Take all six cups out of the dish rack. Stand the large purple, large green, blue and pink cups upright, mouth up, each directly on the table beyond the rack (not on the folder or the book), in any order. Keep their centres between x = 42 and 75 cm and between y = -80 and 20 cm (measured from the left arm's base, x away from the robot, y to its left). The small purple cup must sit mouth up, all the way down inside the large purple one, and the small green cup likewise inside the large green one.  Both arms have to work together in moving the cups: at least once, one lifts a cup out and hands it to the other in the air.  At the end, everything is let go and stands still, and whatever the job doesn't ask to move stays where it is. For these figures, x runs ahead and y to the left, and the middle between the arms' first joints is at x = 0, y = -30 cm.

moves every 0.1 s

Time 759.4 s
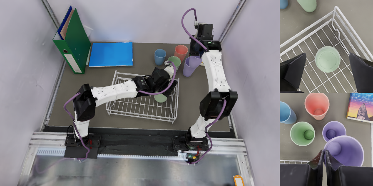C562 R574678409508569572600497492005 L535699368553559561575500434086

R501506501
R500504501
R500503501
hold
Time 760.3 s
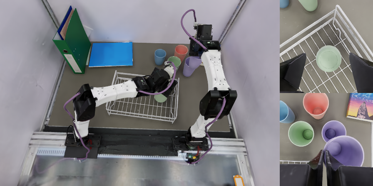C562 R575681411508571570600497492005 L535700368552560561575501434086

R503513537502499499495 L502521499
R503520537503499499495 L503522500
R501517527504498500495 L505516501
R500520518505498500495 L506516501
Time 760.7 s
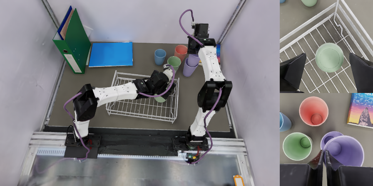C562 R576688420509571570600496492005 L534705368552561560575501434086

R499529510504499500495 L506516501
R498530505503499500495 L505517501
R498523504504499501495 L505518501
R498512507506499501495 L505517501
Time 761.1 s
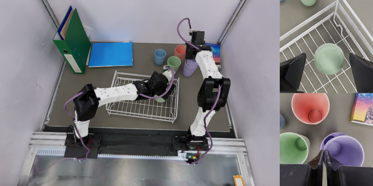C562 R576701420509573568600495492005 L534707368552560561575501434086

R498509507507499501495 L505517501
R498503504506499501495 L504514501
R498502503505499501495 L504514500
R498498503505499501495 L503513500
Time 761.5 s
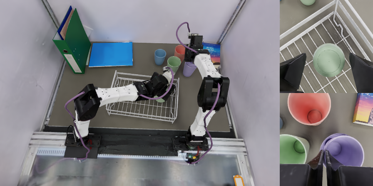C562 R576707421509571570600495492005 L535709368553559561575501434086

R498499503504499501495 L503513500
R498500501503499501495 L503513500
R498498501503499501495 L503512500
R498500501503499501495 L503512500
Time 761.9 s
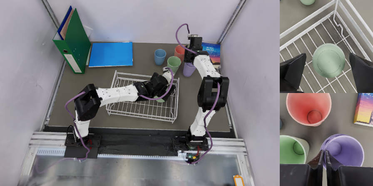C562 R576709421509570570600495492005 L535710368553559561575501434086

R498501501503499501495 L503511500
R498502501 L503510500
R498499501 L503510500
R498496501 L503510500
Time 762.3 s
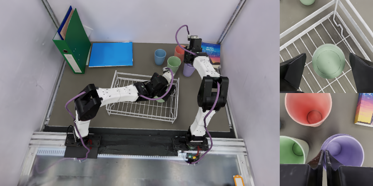C562 R576710422509570571600496491005 L535711368553559561575500434086

R498496500 L502510500
R498497499 L501507499
R498497499
R498497498 L501498500
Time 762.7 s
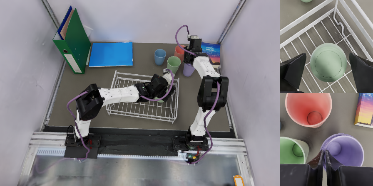C562 R576710422509569572600496492005 L535714368552560561575501434086

R499496498 L501497500
R499496498 L501498499
R499496498 L500498499
R499496498
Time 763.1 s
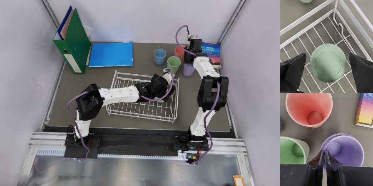C562 R576710422508569572600496492005 L535714368553560561575501434086

R499496498
R499496498
R500496499
R500498499
